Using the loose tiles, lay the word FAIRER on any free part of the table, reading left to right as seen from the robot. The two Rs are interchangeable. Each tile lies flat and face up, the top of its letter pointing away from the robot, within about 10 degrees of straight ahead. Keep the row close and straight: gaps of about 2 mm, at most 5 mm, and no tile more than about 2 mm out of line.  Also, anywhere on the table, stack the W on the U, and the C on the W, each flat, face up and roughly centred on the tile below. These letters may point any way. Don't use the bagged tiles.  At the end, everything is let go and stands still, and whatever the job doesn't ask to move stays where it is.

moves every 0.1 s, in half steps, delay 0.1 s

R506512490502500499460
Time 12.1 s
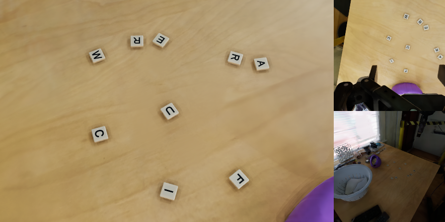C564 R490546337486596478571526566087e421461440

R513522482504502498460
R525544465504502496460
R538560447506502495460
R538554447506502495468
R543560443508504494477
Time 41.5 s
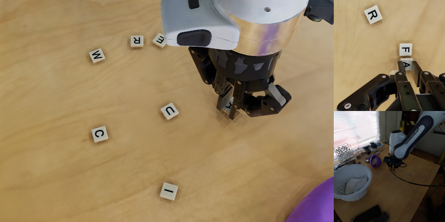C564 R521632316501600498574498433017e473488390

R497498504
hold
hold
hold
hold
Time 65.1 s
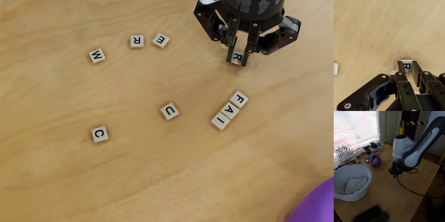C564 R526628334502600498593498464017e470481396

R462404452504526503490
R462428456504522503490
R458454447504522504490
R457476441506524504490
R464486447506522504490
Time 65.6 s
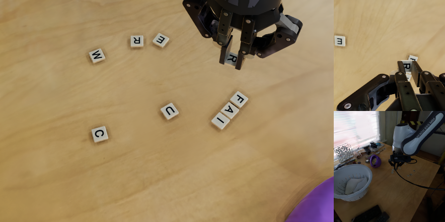C564 R520618324502600497589497454017e465478397

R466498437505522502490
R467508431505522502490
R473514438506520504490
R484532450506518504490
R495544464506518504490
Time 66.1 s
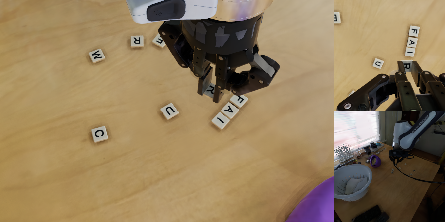C564 R513619312502600498583497444017e464480393

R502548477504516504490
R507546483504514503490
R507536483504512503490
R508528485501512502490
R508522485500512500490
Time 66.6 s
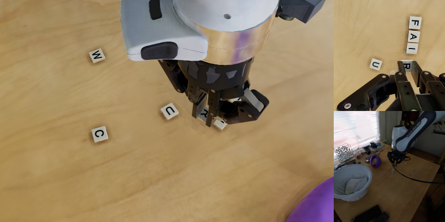C564 R513627310500600500579500439017e468485388

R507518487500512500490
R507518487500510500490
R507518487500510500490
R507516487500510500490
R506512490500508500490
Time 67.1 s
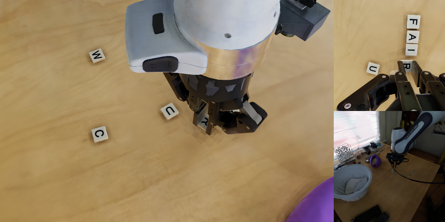C564 R513631309500600501576500436017e469488386

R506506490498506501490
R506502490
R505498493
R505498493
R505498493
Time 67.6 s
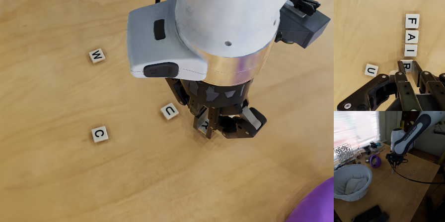C564 R514632309500600500576500435017e470489386

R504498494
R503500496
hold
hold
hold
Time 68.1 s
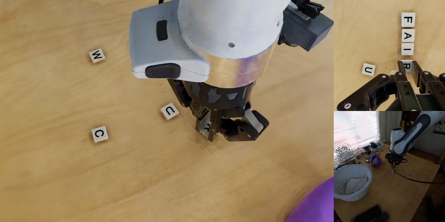C564 R514632308500600500575500434017e471489386

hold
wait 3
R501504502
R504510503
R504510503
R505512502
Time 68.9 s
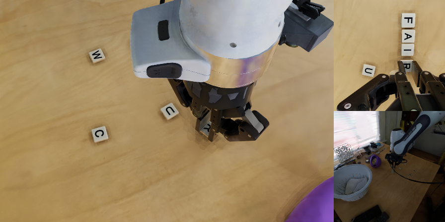C564 R514632308500600500575500433017e471490386

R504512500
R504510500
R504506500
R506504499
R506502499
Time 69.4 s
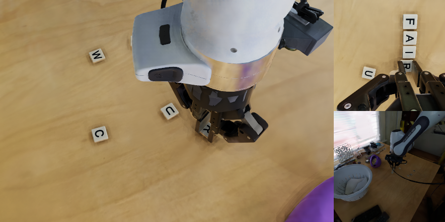C564 R514634308499600500575501433017e472491385

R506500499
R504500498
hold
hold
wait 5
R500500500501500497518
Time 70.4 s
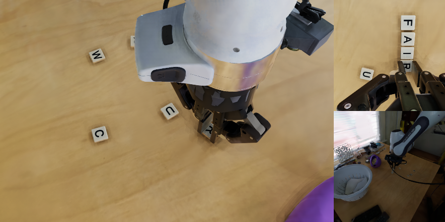C564 R515634308500600500575500434017e472491385

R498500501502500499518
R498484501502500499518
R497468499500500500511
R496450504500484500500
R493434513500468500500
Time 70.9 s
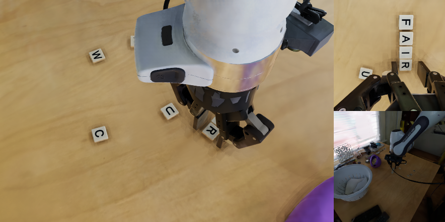C564 R516632307501600499576498435036e470489386

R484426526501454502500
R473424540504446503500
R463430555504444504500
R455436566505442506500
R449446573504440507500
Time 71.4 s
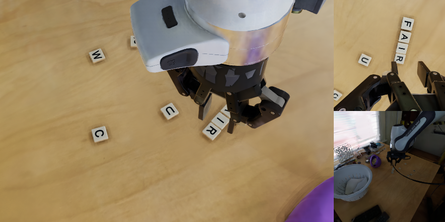C564 R516623309503600498590496456036e466484389

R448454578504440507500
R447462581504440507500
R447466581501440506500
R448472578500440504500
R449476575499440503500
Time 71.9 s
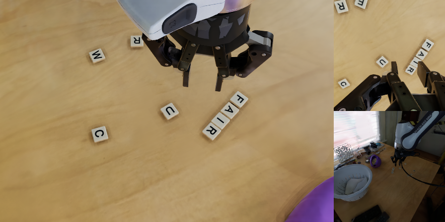C564 R511618321501600500599499488036e460477394

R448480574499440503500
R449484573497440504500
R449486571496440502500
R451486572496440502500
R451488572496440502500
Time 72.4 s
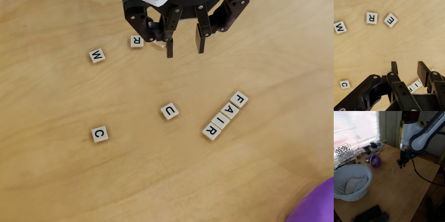C564 R505618333501600501597498525036e454471400

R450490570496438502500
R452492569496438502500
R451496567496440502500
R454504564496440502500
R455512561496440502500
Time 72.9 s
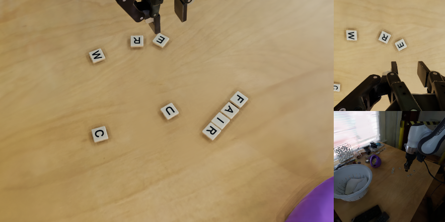C564 R500619343501600501585498553036e451469403

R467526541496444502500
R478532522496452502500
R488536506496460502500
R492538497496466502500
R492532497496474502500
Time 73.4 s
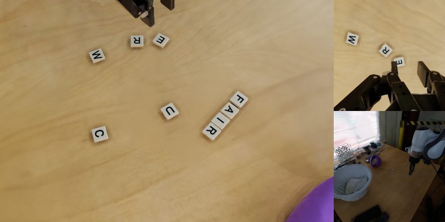C564 R498624348501600500568499573036e451469403

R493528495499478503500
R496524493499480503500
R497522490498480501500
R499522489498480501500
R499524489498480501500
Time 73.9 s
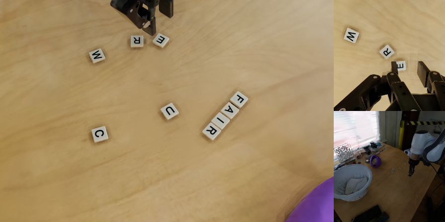C564 R498628348501600500562499578036e453471399

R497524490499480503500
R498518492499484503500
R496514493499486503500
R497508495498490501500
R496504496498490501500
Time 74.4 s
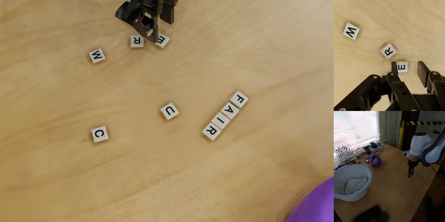C564 R499630347501600501558499581036e454473397

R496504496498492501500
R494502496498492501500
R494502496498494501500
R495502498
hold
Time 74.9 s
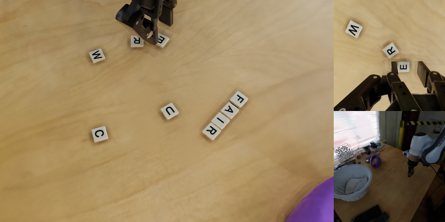C564 R498631346501600500556500583036e454473396

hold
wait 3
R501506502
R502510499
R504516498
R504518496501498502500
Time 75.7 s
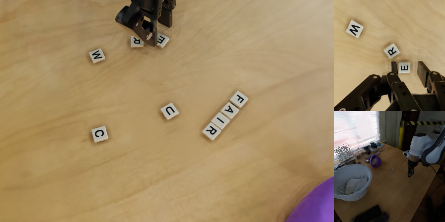C564 R498632346501600500555500583036e455474396

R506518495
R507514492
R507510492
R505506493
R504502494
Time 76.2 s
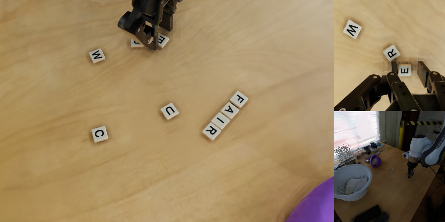C564 R498634346500600500554500584036e456475394

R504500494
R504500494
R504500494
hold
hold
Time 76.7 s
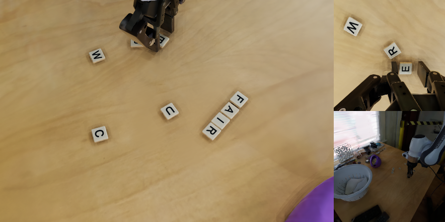C564 R499634345501600500554500584036e456475394

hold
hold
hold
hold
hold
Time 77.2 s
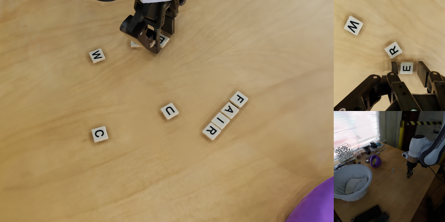C564 R499634345500600500554500584036e456475394

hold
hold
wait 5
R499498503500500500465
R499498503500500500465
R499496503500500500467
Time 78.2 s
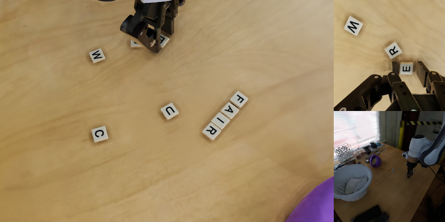C564 R499634345500600500554500584024e456475394

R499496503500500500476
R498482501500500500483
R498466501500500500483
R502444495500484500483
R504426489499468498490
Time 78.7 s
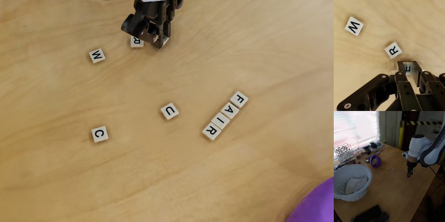C564 R499632345499600500554500584017e455474395

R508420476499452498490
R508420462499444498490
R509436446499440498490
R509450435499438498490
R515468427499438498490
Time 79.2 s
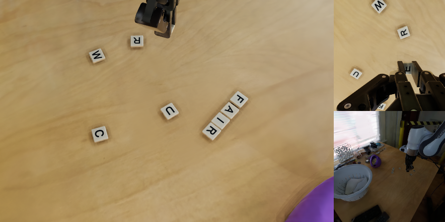C564 R501619337500600499522501597017e450470399

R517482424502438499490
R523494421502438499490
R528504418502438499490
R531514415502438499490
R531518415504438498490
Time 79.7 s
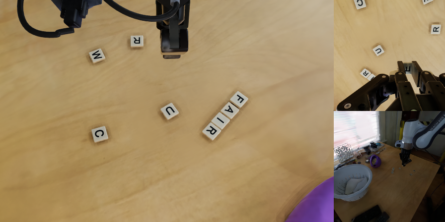C564 R503615325499600498490502600017e449472395

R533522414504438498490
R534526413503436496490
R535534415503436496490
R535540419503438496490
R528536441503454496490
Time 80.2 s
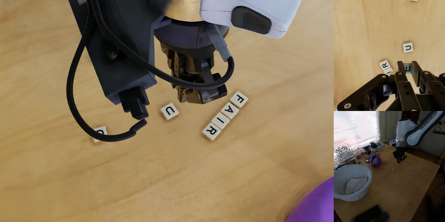C564 R507617311499600498455501589017e451478386

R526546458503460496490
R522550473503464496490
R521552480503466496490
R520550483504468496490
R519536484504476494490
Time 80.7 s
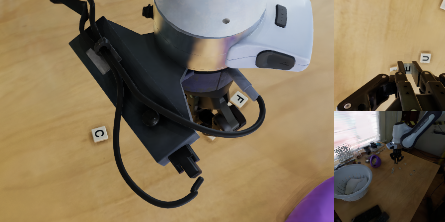C564 R508625307497600499437499578017e453485379

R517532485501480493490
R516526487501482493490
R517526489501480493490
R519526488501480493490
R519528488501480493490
